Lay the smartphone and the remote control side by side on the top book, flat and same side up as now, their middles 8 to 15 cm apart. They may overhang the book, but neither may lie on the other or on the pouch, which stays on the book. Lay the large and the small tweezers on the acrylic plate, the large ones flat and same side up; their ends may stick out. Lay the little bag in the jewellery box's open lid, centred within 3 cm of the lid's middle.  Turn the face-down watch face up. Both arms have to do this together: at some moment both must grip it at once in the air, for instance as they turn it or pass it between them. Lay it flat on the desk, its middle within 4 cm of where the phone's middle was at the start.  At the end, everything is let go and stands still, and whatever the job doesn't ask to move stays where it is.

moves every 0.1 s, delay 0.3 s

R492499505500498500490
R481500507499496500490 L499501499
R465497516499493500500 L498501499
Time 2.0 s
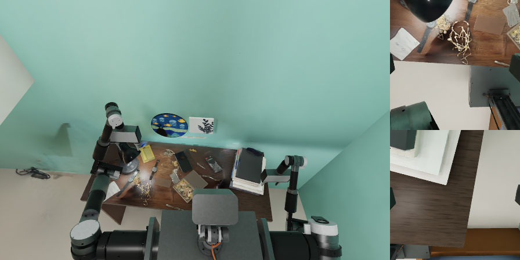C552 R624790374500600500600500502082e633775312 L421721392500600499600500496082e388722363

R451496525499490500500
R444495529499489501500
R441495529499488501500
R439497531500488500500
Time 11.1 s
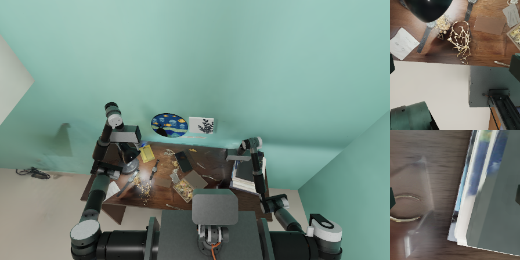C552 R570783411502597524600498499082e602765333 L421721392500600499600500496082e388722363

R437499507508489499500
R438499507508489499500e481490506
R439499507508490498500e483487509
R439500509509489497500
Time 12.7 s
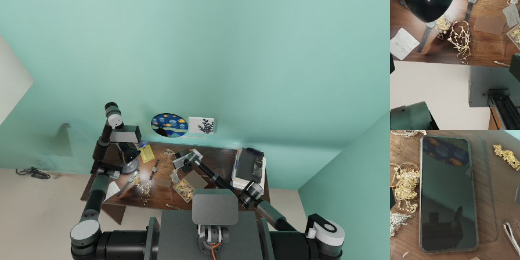C552 R491794422489581557589483541082e573754336 L421721392500600499600500496082e388722363

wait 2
R502506497499499500500
R503513494498499499500
R506525490497500498500
R507533487496500498500
R507534488496500498500e509507499
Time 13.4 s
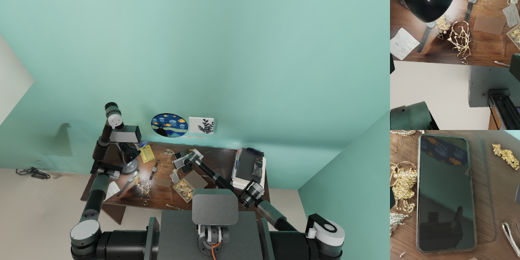C552 R492796422490582557589482542082e575755336 L421721392500600499600500496082e388722363

R505531492e509504501
R504520498
R502513499
R500506500
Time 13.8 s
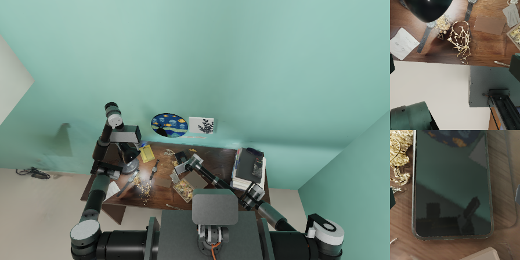C552 R494810417491584553588482543082e576757334 L421721392500600499600500496082e388722363

hold
hold
hold
R500502500
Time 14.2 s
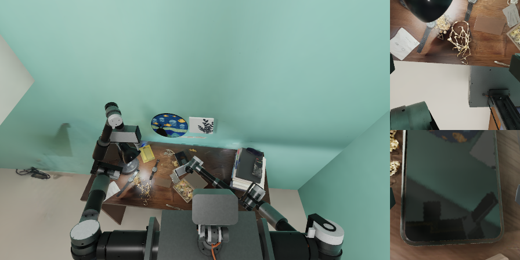C552 R494813417492585553588482543082e577758334 L421721392500600499600500496082e388722363

R499505499
R503505501
R508504502
R506502507e506496509
R504501512e503492512
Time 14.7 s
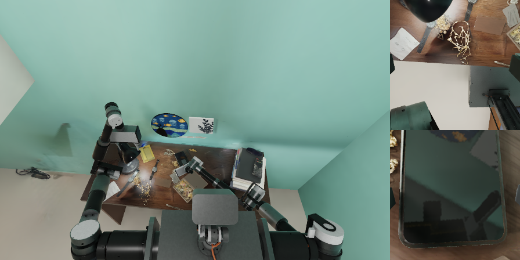C552 R494814417491585553589482543082e578758335 L421721392500600499600500496082e388722363

R498499519
R492500522
R492499519
R500500500500500500500
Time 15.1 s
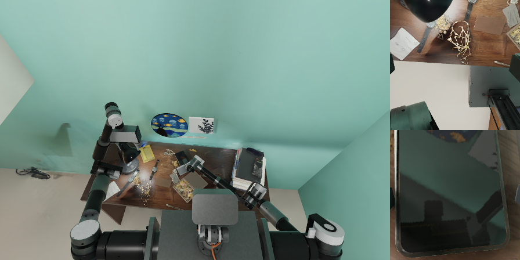C552 R495815422491585553588483543082e579757337 L421721392500600499600500496082e388722363

R500500500
R500503504
hold
hold
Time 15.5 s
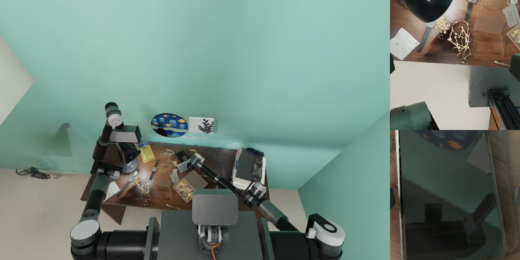C552 R495814423491584553589483543082e578755338 L421721392500600499600500496082e388722363

hold
R498499502499496499500
R497497503499493499500
R495497508500495499500
R494499511500497499500
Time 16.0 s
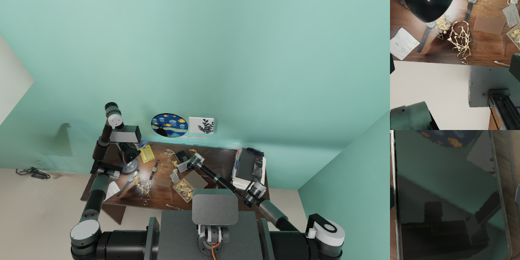C552 R495814424490585552587482545082e578754339 L421721392500600499600500496082e388722363

R495502508
R498506505
R503506504498500502500
R506504504497500504500
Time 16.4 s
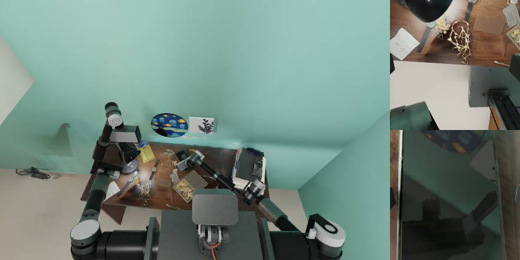C552 R493814428488585552585481550082e577752340 L421721392500600499600500496082e388722363

R506504504496500507500
R504506502495500509500
R505505502496501507500
R504504501496501506500
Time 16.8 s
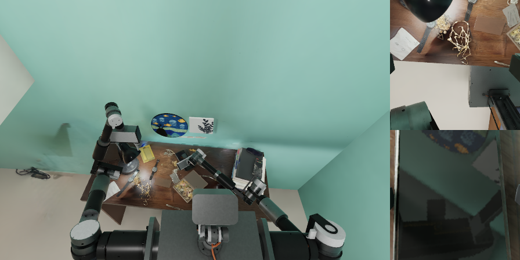C552 R494816429482586548585489551082e579753341 L421721392500600499600500496082e388722363

R502503501498500503483
R501502500500500500483
R500500499500500500487
R500500500500500500487
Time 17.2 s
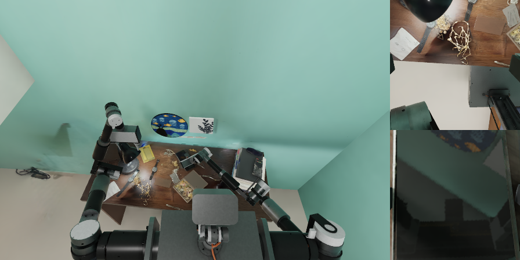C552 R495817429475586544586499551078e582755341 L421721392500600499600500496082e388722363

R500500500500500500488
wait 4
R500496500
R500493500
R502484500500501500490
R505476500500502500490
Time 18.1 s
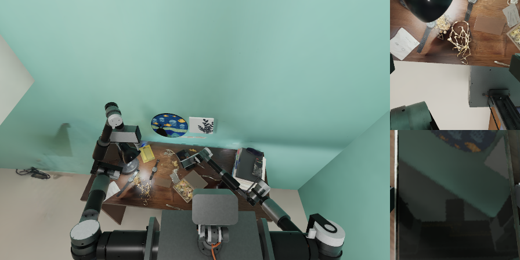C552 R495817429475586544586499551078e583755341 L421721392500600499600500496082e388722363

R521475497500506500490
R536476494500510500490
R548480492501512501490
R557486489500514500490
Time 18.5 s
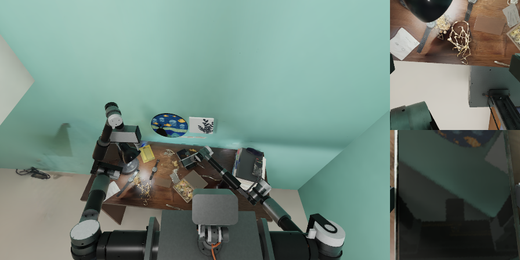C552 R499808428477587544588499547078e587756341 L421721392500600499600500496082e388722363

R560487488500514500490
R561488488500514500490
R561488489500514500490
R561486489501514500490
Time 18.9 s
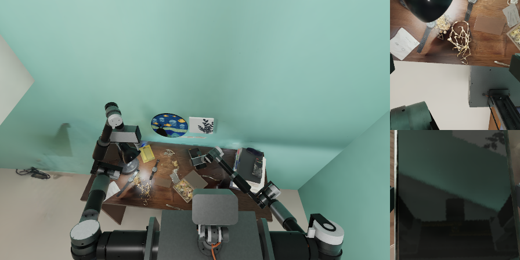C552 R522801423487587548596499528078e600762338 L421721392500600499600500496082e388722363

R561488489500514500490
R561487489500514500490
R561486489500514500490
R561486489501515500490
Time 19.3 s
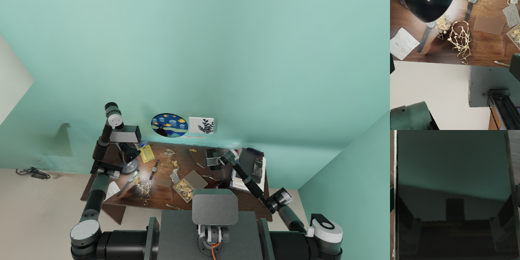C552 R548796417497587550600499507078e615767333 L421721392500600499600500496082e388722363

R561487489501515500490e524507484
R560487488500514500490e523506484
R548497490500511500490
R537506493500508500490
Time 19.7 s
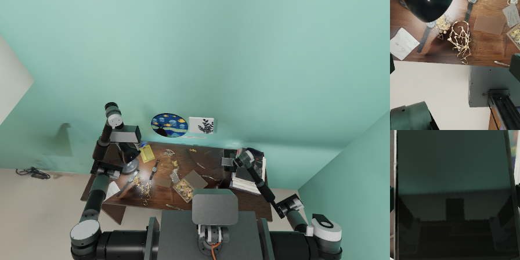C552 R574790412508586550599499485078e626770327 L421721392500600499600500496082e388722363

R521513496500505500490
R508516499
R501511499
R501505499
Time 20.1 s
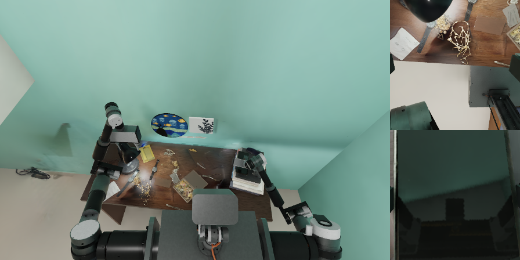C552 R590791409515586548596499472078e633772322 L421721392500600499600500496082e388722363

R500502500500500500514
hold
hold
hold
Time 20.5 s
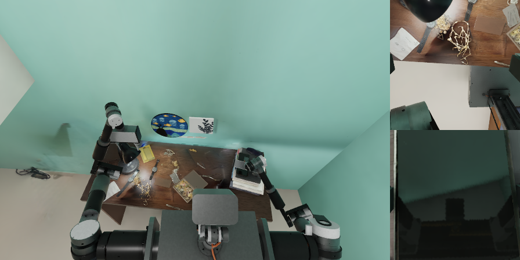C552 R590794408514587548596499472081e634773319 L421721392500600499600500496082e388722363

hold
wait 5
R500497500 L504505500500505500476
R500495500 L507511501500509500476
R500490500 L514522501500519500491e480500492
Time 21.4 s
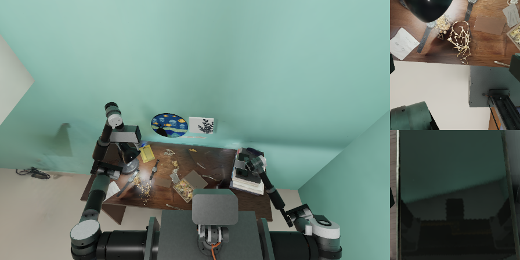C552 R590794408514586548596499472083e634773319 L421721392500600499600500496082e387722363

R500486501 L520531501500528500500e478502491
R500477501 L520536500500531501500
R500472501 L523537500500533500500
R499468502 L525539500499534500500
